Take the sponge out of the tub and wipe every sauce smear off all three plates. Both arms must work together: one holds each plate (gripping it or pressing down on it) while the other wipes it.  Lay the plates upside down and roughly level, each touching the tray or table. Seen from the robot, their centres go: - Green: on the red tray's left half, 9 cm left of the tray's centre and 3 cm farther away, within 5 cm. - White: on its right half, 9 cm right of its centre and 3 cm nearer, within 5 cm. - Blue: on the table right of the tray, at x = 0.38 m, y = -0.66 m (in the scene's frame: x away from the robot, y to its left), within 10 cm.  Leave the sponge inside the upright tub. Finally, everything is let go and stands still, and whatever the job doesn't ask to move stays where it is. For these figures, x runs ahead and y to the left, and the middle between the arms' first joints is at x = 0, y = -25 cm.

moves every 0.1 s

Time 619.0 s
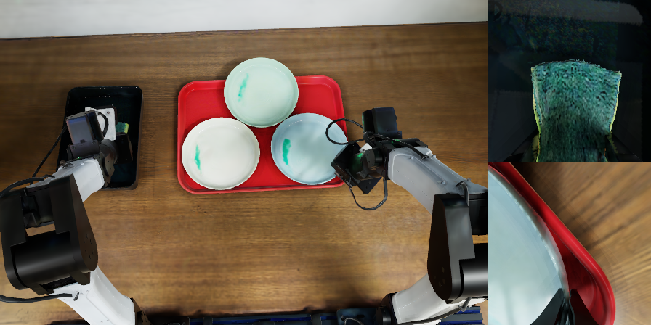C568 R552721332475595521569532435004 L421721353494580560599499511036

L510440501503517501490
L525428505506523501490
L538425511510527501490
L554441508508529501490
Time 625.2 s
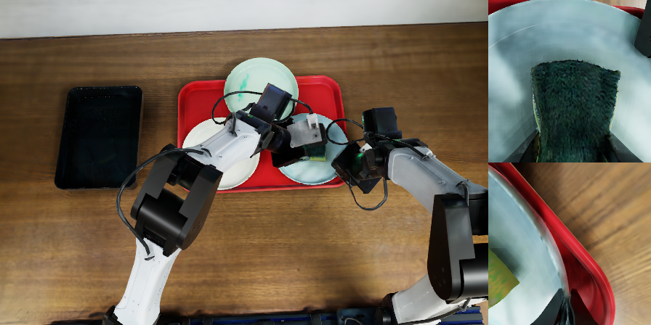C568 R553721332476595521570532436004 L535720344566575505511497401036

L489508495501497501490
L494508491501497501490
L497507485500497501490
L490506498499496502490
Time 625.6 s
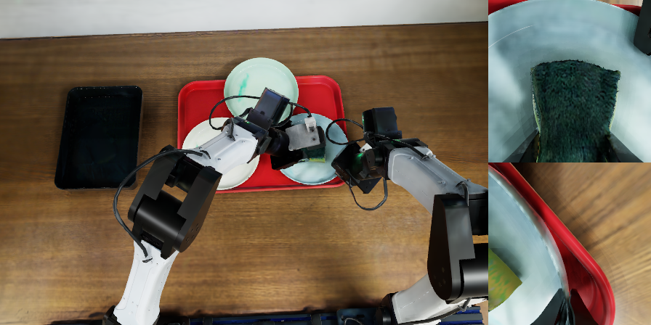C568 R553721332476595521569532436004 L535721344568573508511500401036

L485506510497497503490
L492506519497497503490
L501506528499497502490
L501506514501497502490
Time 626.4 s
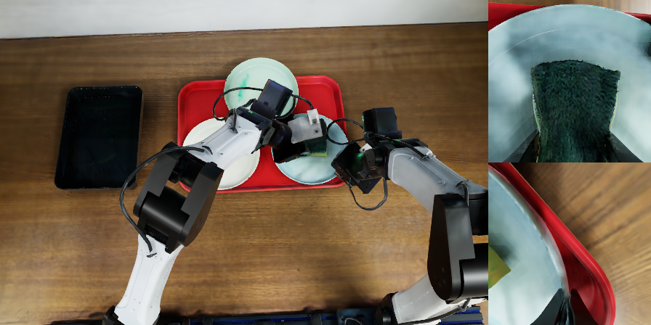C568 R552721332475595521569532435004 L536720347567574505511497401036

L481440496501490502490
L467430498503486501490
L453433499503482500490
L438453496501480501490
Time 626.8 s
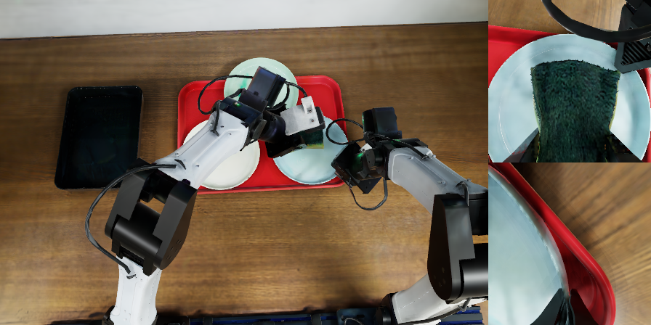C568 R552721332475595521569532435004 L528700344566574512520498402036

L427470496499478503490
L424483493498478503490
L425486491499479503490
L425488490500480503490
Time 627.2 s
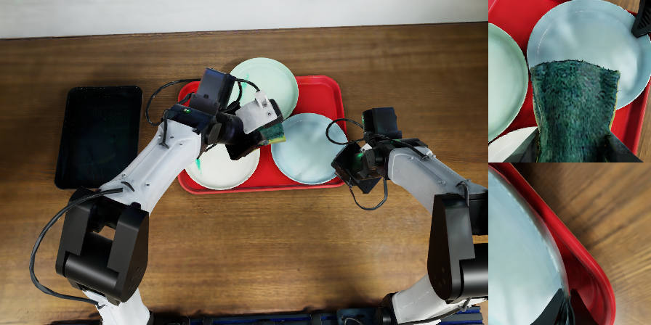C568 R552721332475595521569532435004 L506693343561575524539497408036

L425490490500480502490
L425494489500481502490
L426498487499481503490
L436501487499484503490
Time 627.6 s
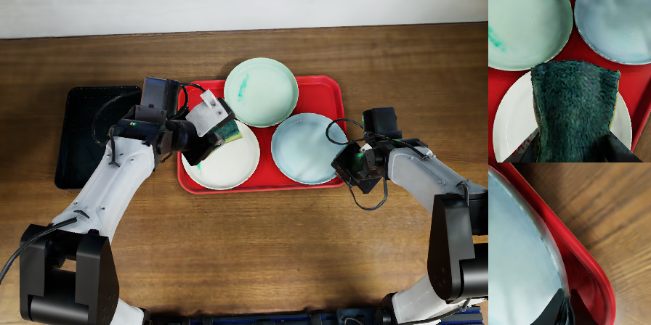C568 R552721332475595521569532435004 L483691341555576535557497418036

L446503487500487502490
L463506489501491502490
L475507489501494502490
L487504492501497502490
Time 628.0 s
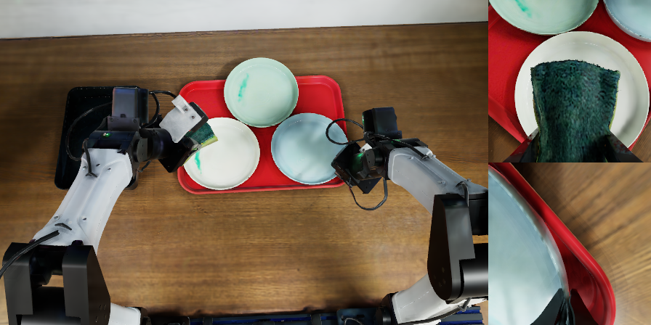C568 R552721332475595521569532435004 L472693339551577538564496423036

L491501494502498501490
L493499495502498501490
L493499495502498501490
L493499495502498501490
L493499495502498501490
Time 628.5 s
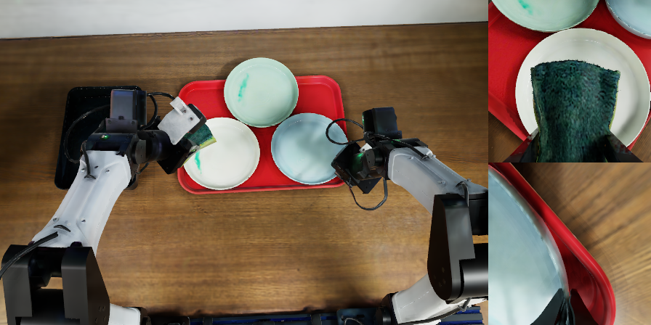C568 R552721332475595521569532435004 L471693339550577539564497424036

L494499496
L496499498
L498501499
hold
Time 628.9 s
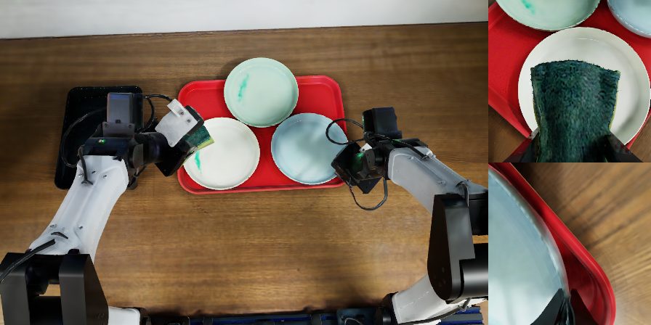C568 R552721332475595521569532435004 L470693338550577541565498424036

hold
hold
hold
hold
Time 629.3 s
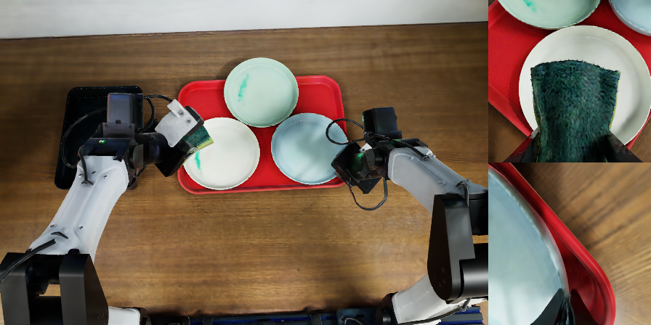C568 R552721332475595521569532435004 L470693338549577541565498424036

hold
R498493502
R496486505
R498463507502497494497
R500442509505493488497
R505431517510488481497
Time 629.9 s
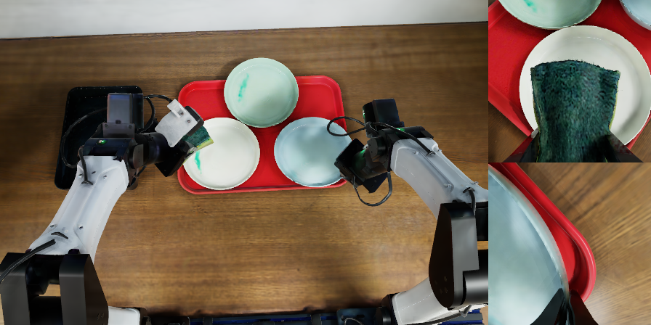C568 R554715328481597512571522433004 L470693338549577541565498424036

R507429524514483476497
R516439525514480472497
R523447523512479469497
R530452523511478467497
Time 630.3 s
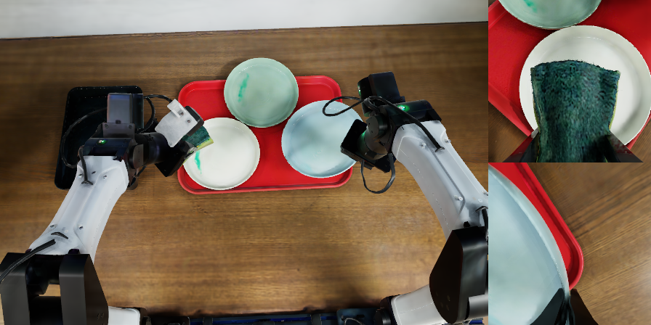C568 R560697333507598518587503450004 L470693338549577541565498424036

R533452524511478466497
R536453525510478466497
R539454523509478465497
R541454523509478465497
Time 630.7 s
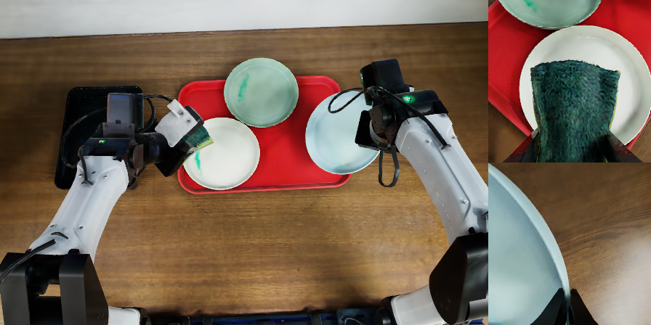C568 R570689338531592526592479467004 L470693338549577541565498424036

R544454525509478465497
R547456524509479465497
R549462518506480464497
R548469511502480463497
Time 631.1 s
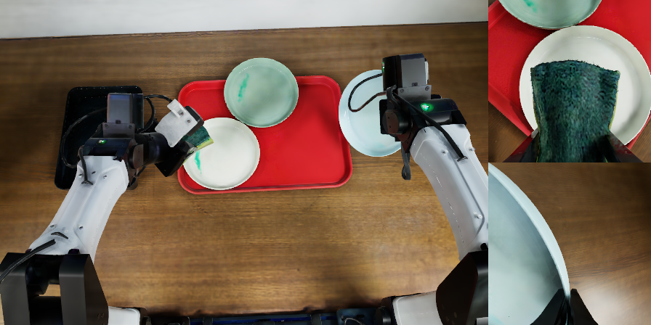C568 R586676348553571547584449482004 L470693338549577541565498424036

R545472509499480463497
R542475508498481462497
R538477508497481462497
R533483506496481462497
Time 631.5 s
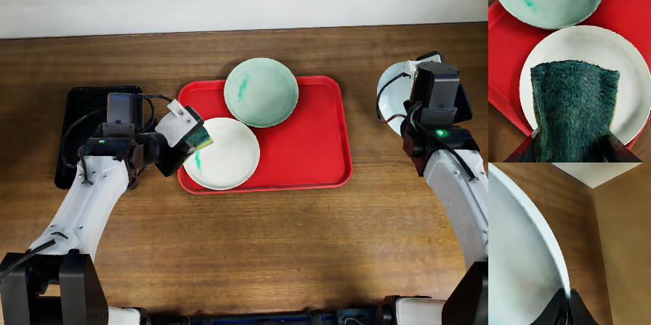C568 R599670353564548560566426489004 L470693338549577541565498424036

R529487506495481463497
R522497505494480464497
R515507506494479465497
R506520507494479465497
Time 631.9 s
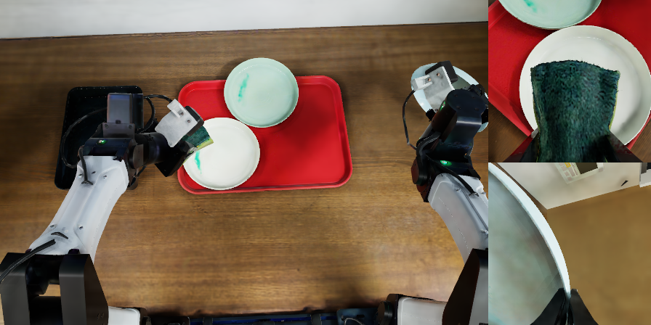C568 R611666354568519571536407491004 L470693338549577541565498424036

R500534509492479466497
R494543509489481472497
R490541508490483477497
R488528508494486485497
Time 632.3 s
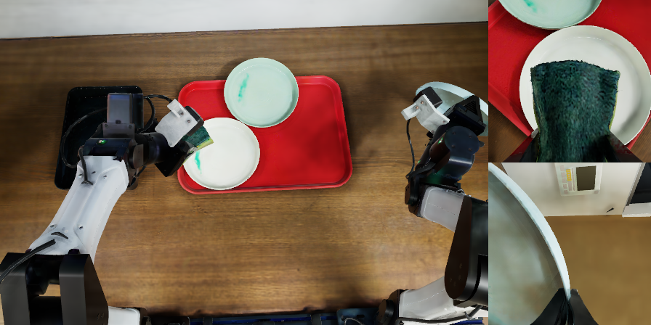C568 R614678355560502580506400498004 L470693338549577541565498424036

R488520507496490491497
R490511506498492495497
R492502505500494498497
R493502504500495499497
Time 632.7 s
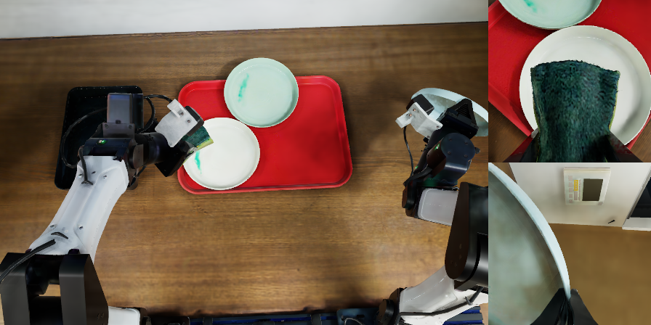C568 R613681355556501583501400501004 L470693338549577541565498424036

R493501503500496499497
R493501503500496500497
R494502503501496500497
R494501502501497500497
